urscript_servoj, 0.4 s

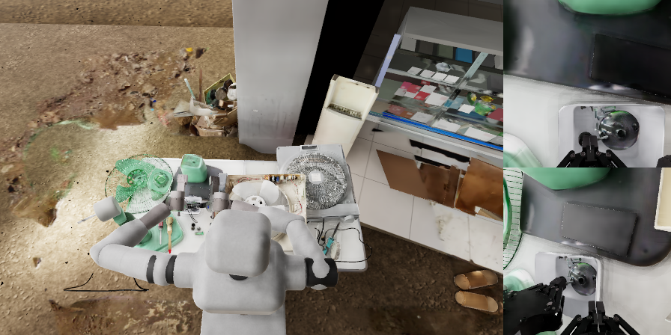R joints 47 -4 -81 -69 118 13 -52, 380 229 41, 24 50 -83, 4 -86 -51, 1. L joints -28 61 55 -105 -112 40 56, 390 307 16, 29 2 -96, 4 -100 -1, 0. Camera -157 -31 1347, 51 0 -86, 2 -100 1
servoj([0.8167, -0.0680, -1.4056, -1.2037, 2.0598, 0.2218, -0.9003]) # right
rq_move(252) # right
servoj([-0.4875, 1.0577, 0.9640, -1.8368, -1.9541, 0.6989, 0.9828]) # left
rq_move(255) # left

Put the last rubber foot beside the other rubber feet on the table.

rq_move(255) # right
servoj([-0.4892, 1.0471, 0.9682, -1.8417, -1.9858, 0.7194, 1.0064]) # left
